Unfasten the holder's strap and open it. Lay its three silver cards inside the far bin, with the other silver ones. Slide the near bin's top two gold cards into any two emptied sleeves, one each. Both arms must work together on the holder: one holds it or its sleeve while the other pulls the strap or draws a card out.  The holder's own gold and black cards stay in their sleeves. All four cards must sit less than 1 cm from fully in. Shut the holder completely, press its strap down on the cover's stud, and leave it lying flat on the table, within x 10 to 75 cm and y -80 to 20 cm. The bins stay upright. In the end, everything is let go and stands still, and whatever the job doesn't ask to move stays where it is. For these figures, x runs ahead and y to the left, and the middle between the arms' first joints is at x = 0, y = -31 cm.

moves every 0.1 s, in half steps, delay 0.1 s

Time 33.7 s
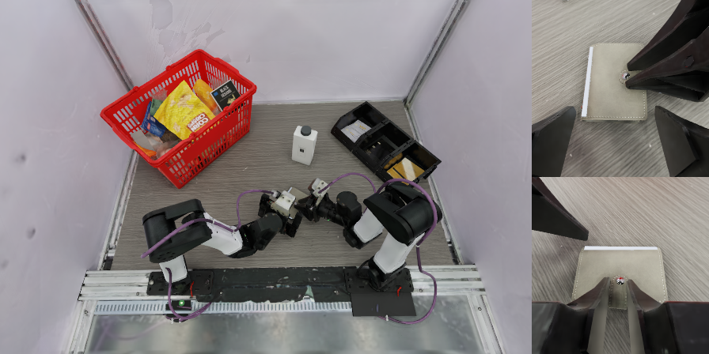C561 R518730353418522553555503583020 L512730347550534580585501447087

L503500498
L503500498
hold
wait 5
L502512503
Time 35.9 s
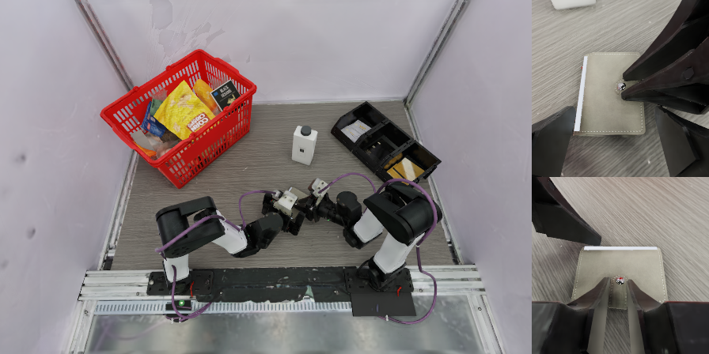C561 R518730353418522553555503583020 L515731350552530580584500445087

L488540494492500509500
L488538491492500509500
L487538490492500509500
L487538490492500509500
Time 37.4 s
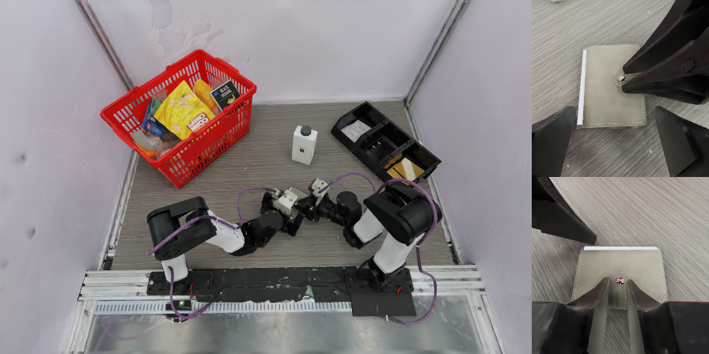C561 R518730353418522553555503583020 L514731348553535577582502443087

L492490503
L494492502
L494498502
L493504501
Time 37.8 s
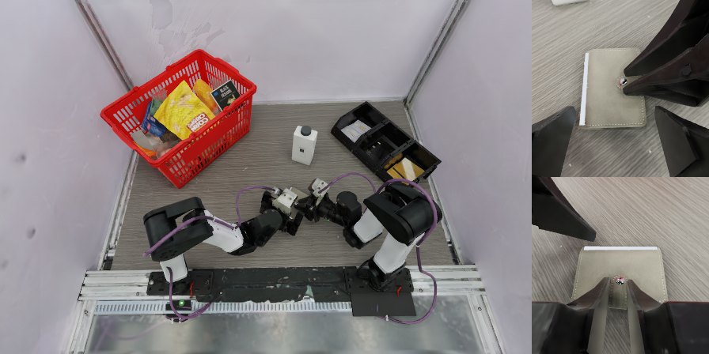C561 R518730353418522553555503583020 L513730349553535577582501443087

L493504501
L493504501
L493504501
L496504501
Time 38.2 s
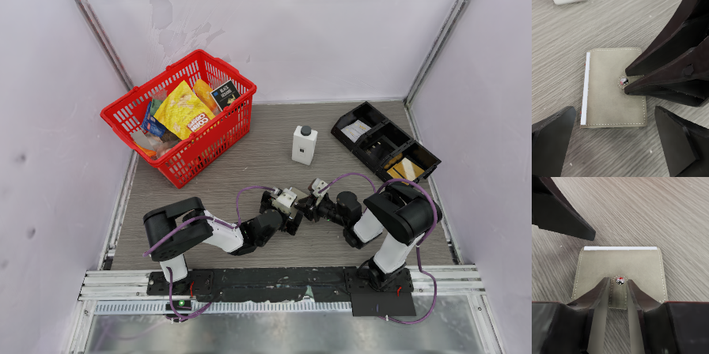C561 R518730353418522553555503583020 L513730349552535578583501444087

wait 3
L501506502
L501514504
L502520506
L502526506
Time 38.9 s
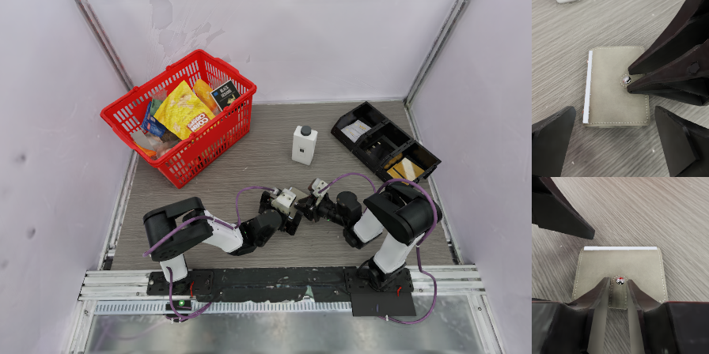C561 R518730353418522553555503583019 L512730349551535578583501445087

L504524502
L504522499
L507520499
L507524499
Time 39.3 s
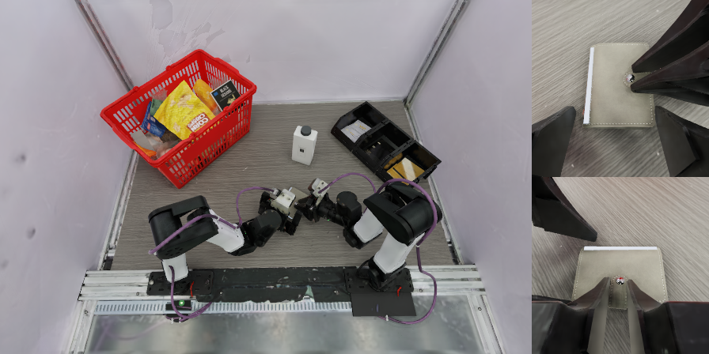C561 R518730353418522553555503583019 L512732350551535579584501445087

L504528499
L504522499
L506514501
L506508501
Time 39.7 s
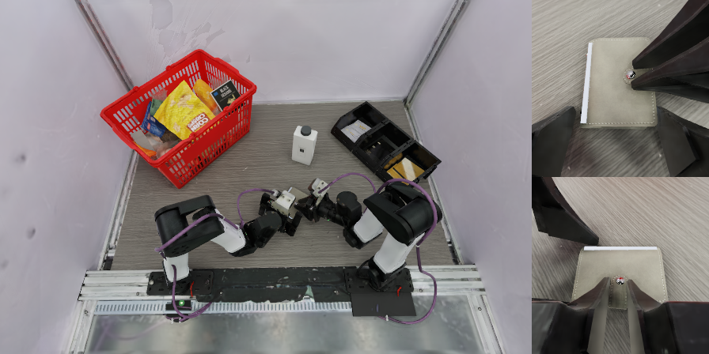C561 R518730353418522553555503583019 L512735350551535579584501445087

L504508499
L506510498
L506510498
L503510498
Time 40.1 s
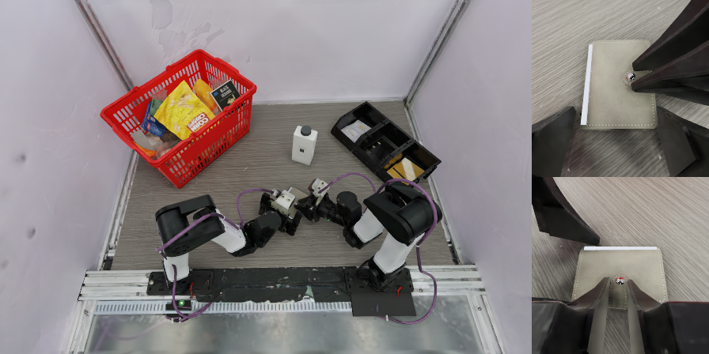C561 R518730353418522553555503583019 L512735350551535579584501446087

L505506496
L506500498
L503500498
hold
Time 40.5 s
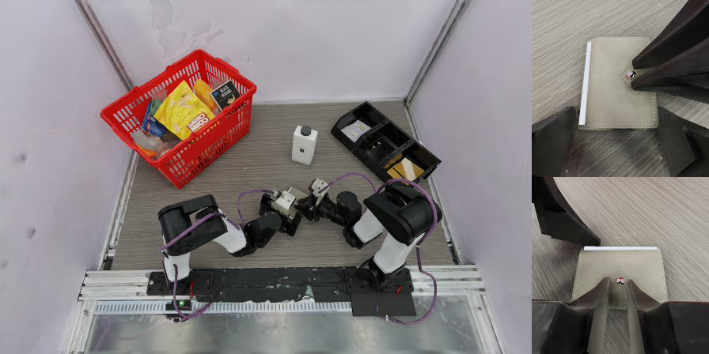C561 R518730353418522553555503583019 L512736350551535579584501445087

hold
hold
hold
hold
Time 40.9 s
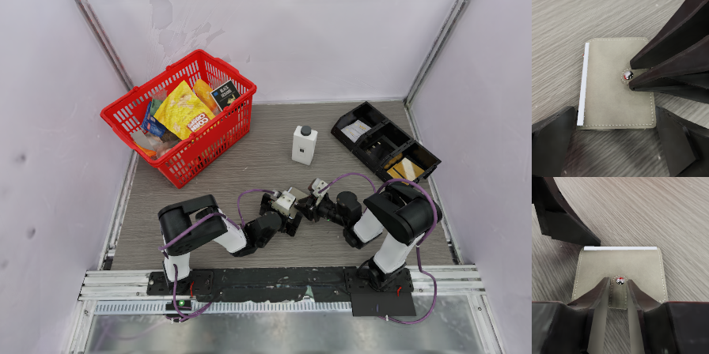C561 R518730353418522553555503583019 L513736350552535578583501445087

L502502499500500500488
L502502499500500500488
L503500498500500500480
L505500496500500500488
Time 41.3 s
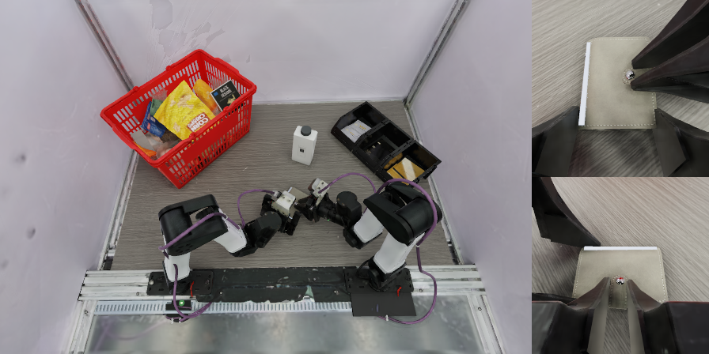C561 R518730353418522553555503583019 L512736350551535579584502445075

L506500495500500500489
L506500495499500498489
L505500496499500498489
L505500496
L505500496
L505500496
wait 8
R498494501 L503496500495500494490
R497490502501500502490 L501494502492500486490
